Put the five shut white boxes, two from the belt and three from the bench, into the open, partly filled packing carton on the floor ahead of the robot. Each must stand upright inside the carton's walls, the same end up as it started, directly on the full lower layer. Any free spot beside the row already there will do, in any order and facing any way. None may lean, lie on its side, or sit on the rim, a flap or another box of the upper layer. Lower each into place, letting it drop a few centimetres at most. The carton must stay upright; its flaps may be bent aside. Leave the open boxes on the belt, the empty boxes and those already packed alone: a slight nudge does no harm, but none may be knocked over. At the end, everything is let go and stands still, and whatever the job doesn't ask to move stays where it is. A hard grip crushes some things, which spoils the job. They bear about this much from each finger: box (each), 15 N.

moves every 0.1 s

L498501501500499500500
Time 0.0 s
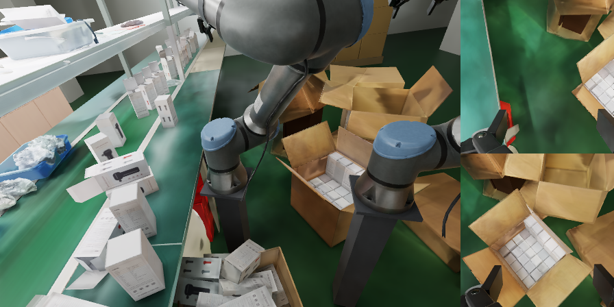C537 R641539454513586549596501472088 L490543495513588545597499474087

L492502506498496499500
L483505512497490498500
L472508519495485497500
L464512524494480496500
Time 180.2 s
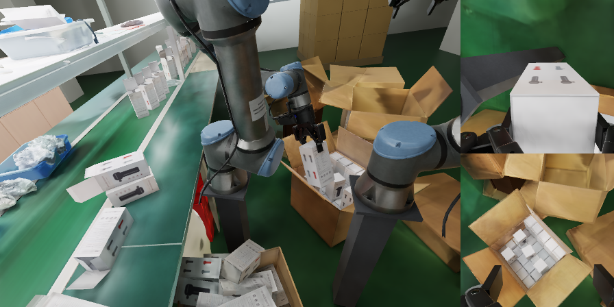C537 R641539454513586549596501472087 L564637419520591463456542579070

L509510509
L510510508
L510510508
L510510508
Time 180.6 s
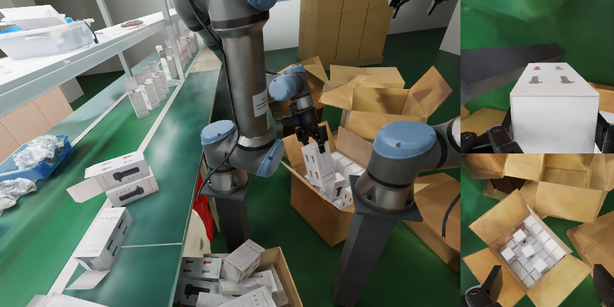C537 R641539454513586549596501472087 L567640422520591463456542579070

L509510508
L510511508
L510511507
L511511507
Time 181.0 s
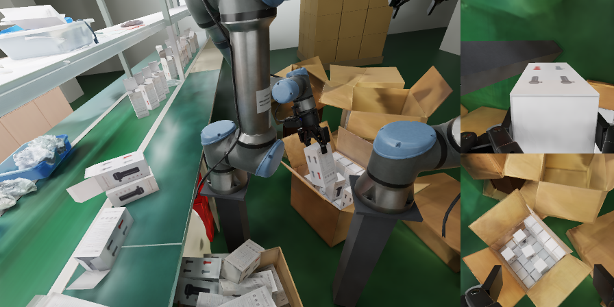C537 R641539454513586549596501472087 L571644425520591463456542579070

L510510507
L510510508
L510510508
L510510507
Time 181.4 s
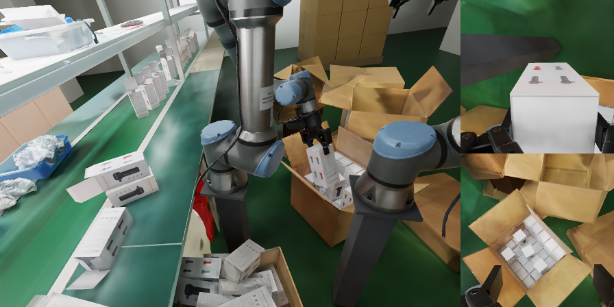C537 R641539454513586549596501472087 L574648428520591463456542579070

L510511507
L510511506
L510511507
L510511506
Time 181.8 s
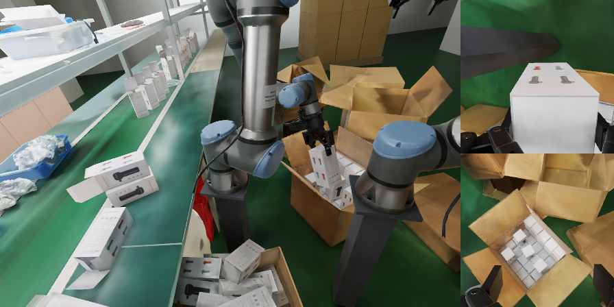C537 R641539454513586549596501472087 L578652430520591463456542580070

L510511507
L511511506
L511511507
L510511506
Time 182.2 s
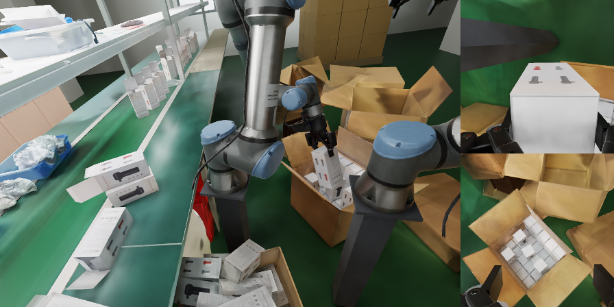C537 R641539454513586549596501472087 L582656433520591463456542580070

L509511506
L510511506
L510511506500499500500
L510512506
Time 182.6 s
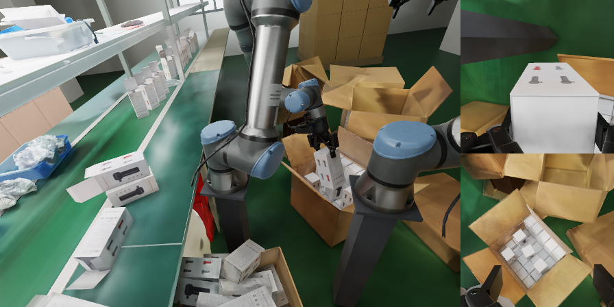C537 R641539454513586549596501472087 L585660436520591463456542579070

L510512506
L510512506
L510511506
L510511506
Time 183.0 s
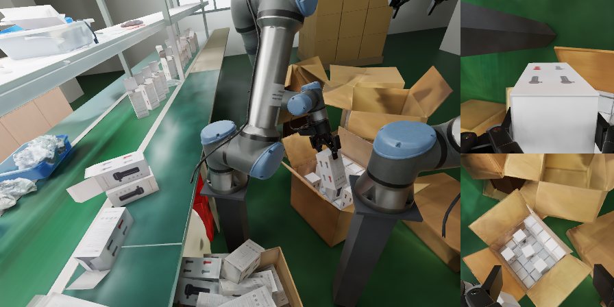C537 R641539454513586549596501472087 L589664438520591463456542579070

L510511506
L509512506
L509512506
L510512506
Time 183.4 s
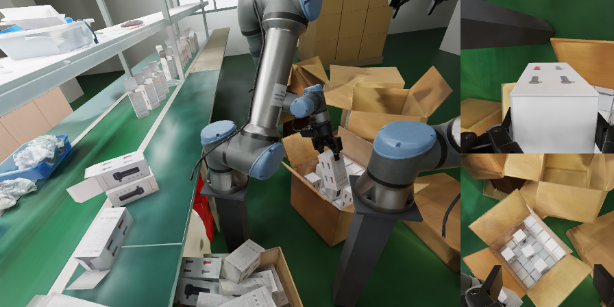C537 R641539454513586549596501472087 L592668441520591463456542579070

L510512505500499500500
L509512505
L509512505
L509512506
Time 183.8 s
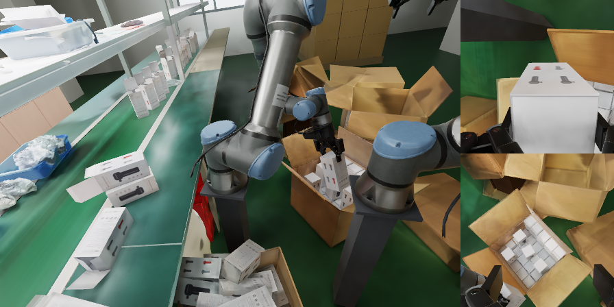C537 R641539454513586549596501472087 L596672443520591464455542579070

L506508503
L505507503
L505507503
L506509504
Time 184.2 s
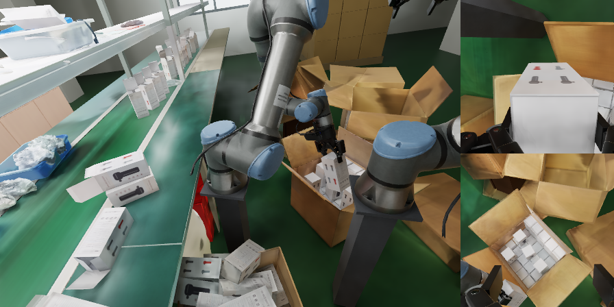C537 R641539454513586549596501472087 L598675445520591464455542579070

L505509503
L505508503
L505507503
L505506502
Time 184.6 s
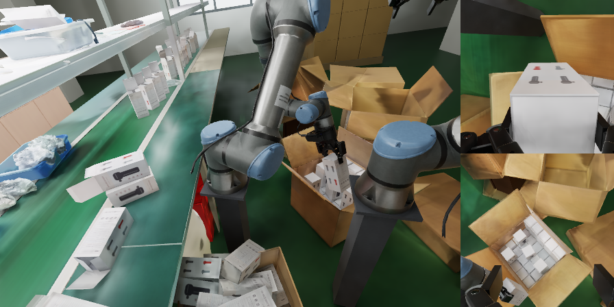C537 R641539454513586549596501472087 L599678446520591464455542579070

L504505502
L503505501
L503505502
L503505501
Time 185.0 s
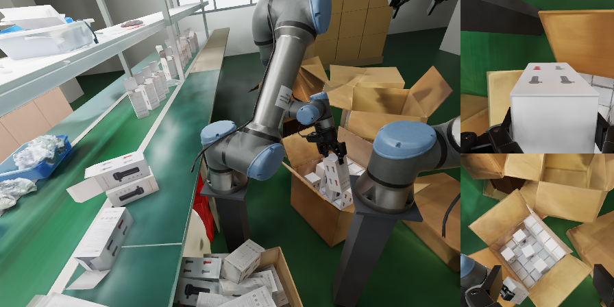C537 R641539454513586549596501472087 L601679447520591464455542579070

L503504501
L502503500
L502503501
L502503501
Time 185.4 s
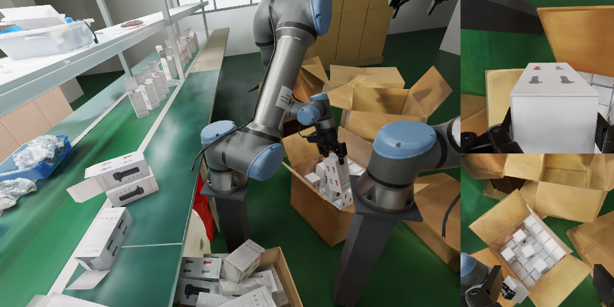C537 R641539454513586549596501472087 L601680447520591464455542579070

L502503500
L502503500
L502502500
L502502501
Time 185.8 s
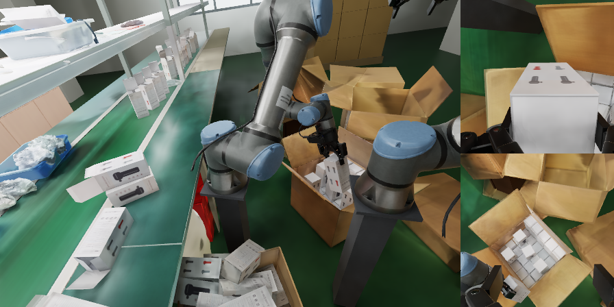C537 R641539454513586549596501472087 L602681448520591464455542579070

L501502500
L501503500
L501503500500499500500
L502503500
